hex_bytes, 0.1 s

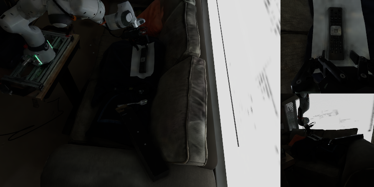R 16 1066 1075, 38 88 -29, -86 45 23, 72. Camera 1269, 0 84 54, 100 0 0

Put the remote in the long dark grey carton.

8057FF8248008008002F9
